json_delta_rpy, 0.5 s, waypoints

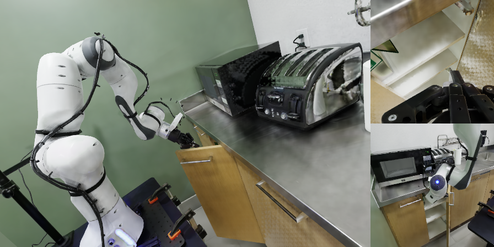R 474 217 189, 49 -50 -72, -76 -65 -6, 0. Camera 129 -585 658, 36 87 -34, 79 -48 -38

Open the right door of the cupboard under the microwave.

{"arm": {"position": {"x": -45.9, "y": -16.4, "z": 12.9}, "rotation": {"roll": -0.2, "pitch": -0.6, "yaw": -0.5}, "grip": 0.01}}
